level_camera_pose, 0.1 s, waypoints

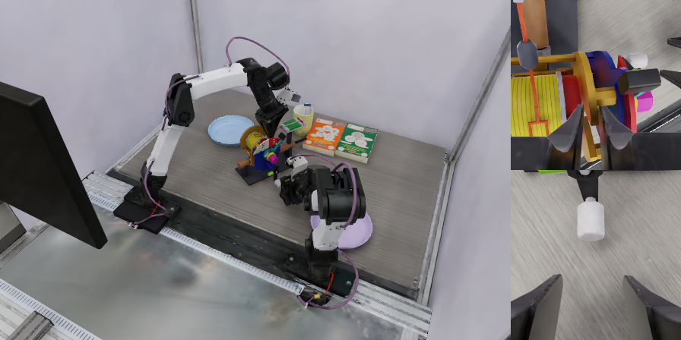R 110 951 900, -47 42 78, 86 0 52, 46. L 55 815 1043, 39 92 0, 53 -23 -82, 8. Camera 1006, 0 69 73, 100 0 0
R527738475453542578586500552046 L514704511539592500553477418008

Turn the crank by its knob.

R526735478452538579585500552046 L511710511531595498555481419000
